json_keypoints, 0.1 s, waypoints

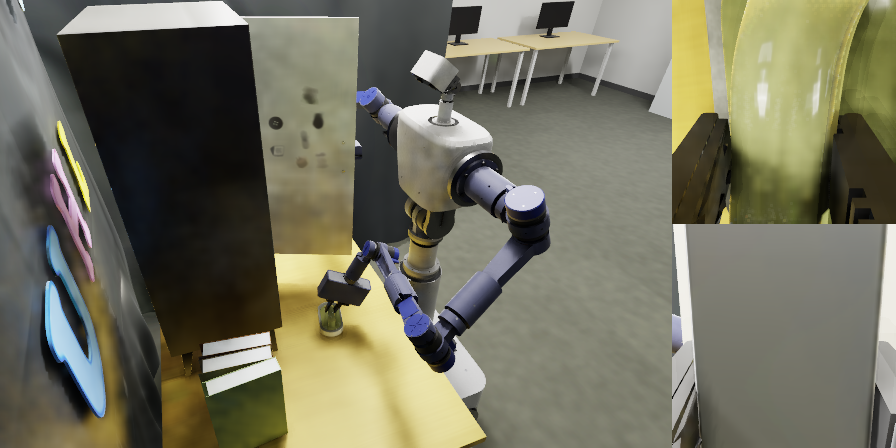R 270 -124 496, 21 96 16, 98 -21 0, 31. L 393 96 70, 37 -17 -92, -89 21 -40, 21. Camera 707 1007 1071, -28 -78 -56, -94 34 0
{"right": {"points": [244.8, -240.0, 476.5, 244.8, -119.0, 496.2, 294.3, -129.6, 496.2]}, "left": {"points": [349.6, 116.8, 179.7, 375.2, 100.8, 61.8, 411.6, 92.2, 77.9]}}

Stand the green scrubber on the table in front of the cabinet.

{"right": {"points": [244.2, -239.7, 477.0, 259.6, -122.0, 496.8, 279.2, -126.2, 496.8]}, "left": {"points": [348.9, 116.7, 174.7, 384.1, 98.0, 61.1, 401.9, 93.7, 69.1]}}
